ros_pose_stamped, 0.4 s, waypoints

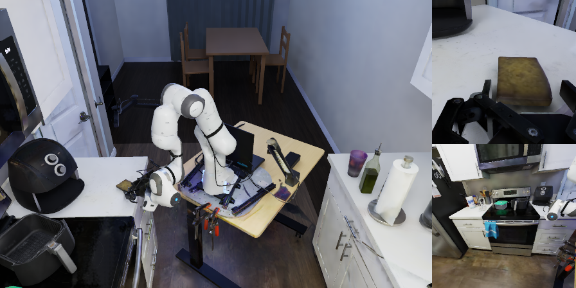R 325 -313 19, -1 -96 -27, -100 1 0, 88. Camera 1107 802 1160, -67 -48 -56, -58 81 0
pose: {position: {x: 0.3251, y: -0.3126, z: 0.0195}, orientation: {x: 0.561, y: -0.567, z: 0.423, w: 0.430}}
gripper: {position: 0.0882}

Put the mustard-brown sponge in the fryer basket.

pose: {position: {x: 0.3263, y: -0.3120, z: 0.0179}, orientation: {x: 0.559, y: -0.569, z: 0.422, w: 0.429}}
gripper: {position: 0.0329}
